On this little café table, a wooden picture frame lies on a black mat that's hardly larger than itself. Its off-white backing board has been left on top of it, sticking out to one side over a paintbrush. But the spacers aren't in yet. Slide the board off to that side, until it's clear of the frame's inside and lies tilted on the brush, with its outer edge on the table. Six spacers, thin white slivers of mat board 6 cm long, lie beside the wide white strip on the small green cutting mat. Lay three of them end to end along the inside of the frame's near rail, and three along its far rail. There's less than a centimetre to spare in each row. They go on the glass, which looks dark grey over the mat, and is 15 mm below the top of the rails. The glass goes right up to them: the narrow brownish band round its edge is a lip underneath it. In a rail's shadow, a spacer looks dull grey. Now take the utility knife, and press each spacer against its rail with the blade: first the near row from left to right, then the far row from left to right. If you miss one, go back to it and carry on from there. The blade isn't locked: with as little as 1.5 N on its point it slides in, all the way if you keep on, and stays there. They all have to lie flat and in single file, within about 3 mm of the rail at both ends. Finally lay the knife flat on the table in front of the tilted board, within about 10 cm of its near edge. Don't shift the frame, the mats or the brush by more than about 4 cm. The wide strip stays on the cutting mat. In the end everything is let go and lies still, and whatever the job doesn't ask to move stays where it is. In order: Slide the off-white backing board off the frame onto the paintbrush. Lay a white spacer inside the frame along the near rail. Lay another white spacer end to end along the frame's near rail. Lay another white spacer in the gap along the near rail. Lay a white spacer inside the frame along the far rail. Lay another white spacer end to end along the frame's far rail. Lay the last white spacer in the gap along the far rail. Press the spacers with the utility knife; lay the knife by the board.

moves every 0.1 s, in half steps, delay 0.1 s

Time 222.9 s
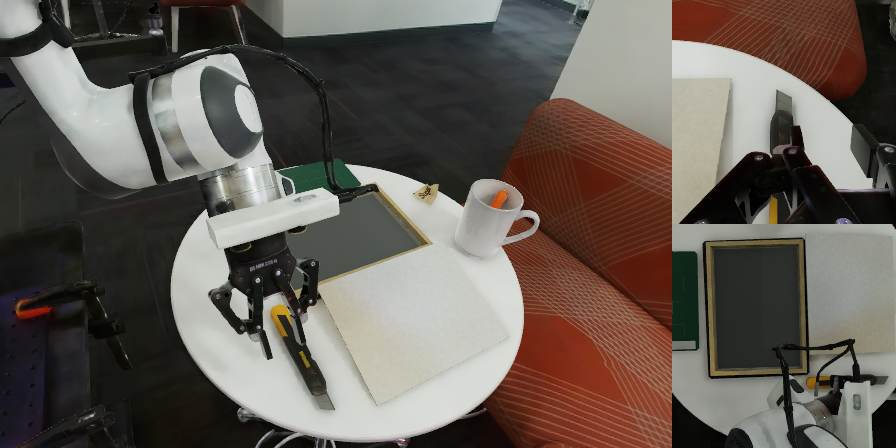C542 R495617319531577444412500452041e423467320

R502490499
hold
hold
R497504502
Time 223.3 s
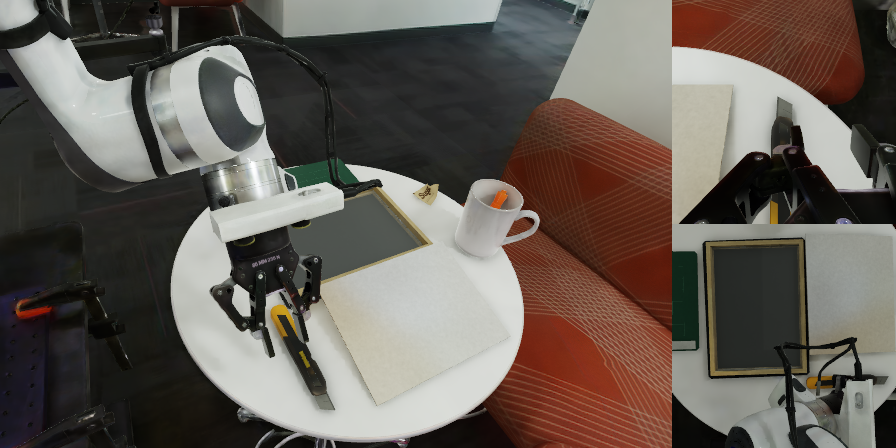C542 R496616318531576443413500451041e422467320

R498504504
R499502503
hold
hold
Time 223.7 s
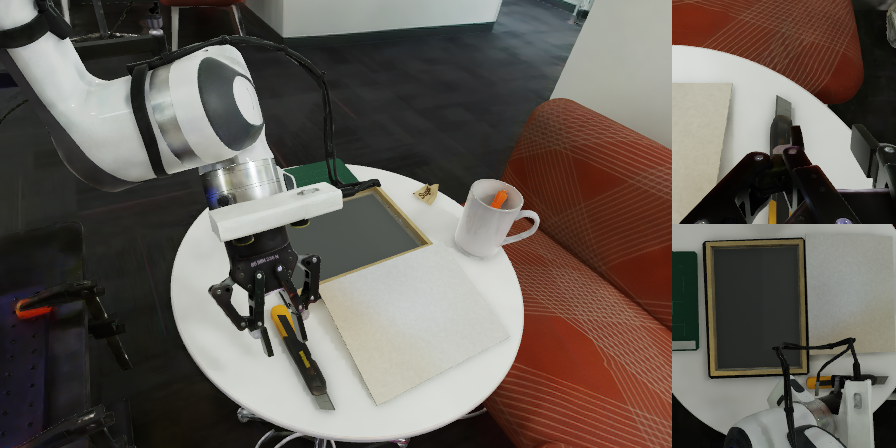C542 R495616319531576443413499451041e422467320

hold
hold
hold
hold
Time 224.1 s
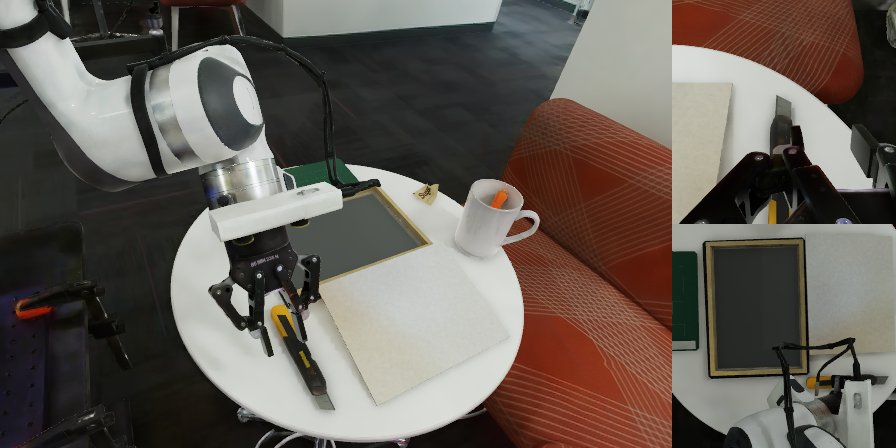C542 R495616319531576443413499451041e422467320

hold
hold
hold
hold
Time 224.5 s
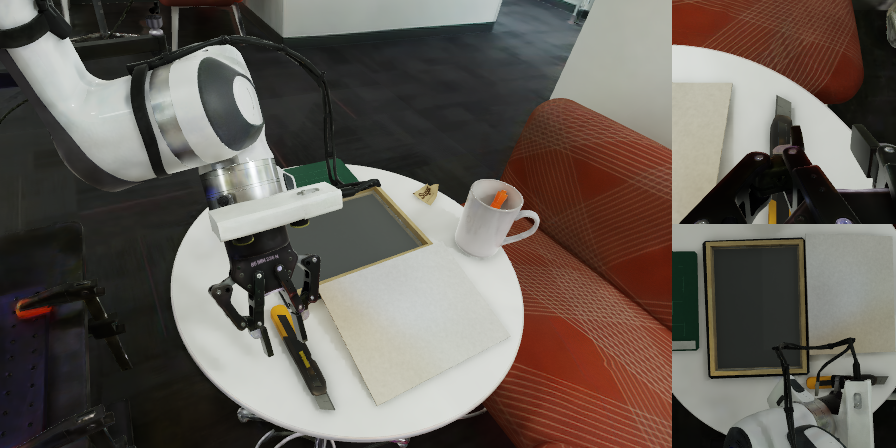C542 R495616319531576443413499451041e422467320

hold
hold
hold
hold
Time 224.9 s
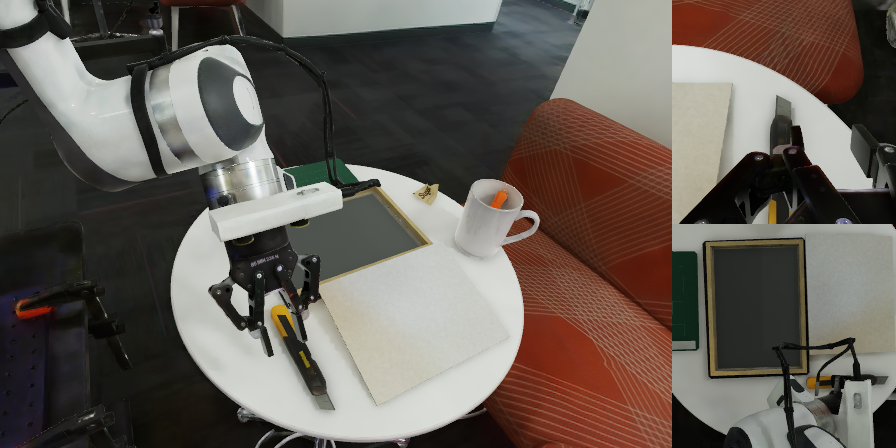C542 R495616319531576443413499451041e422467320

done
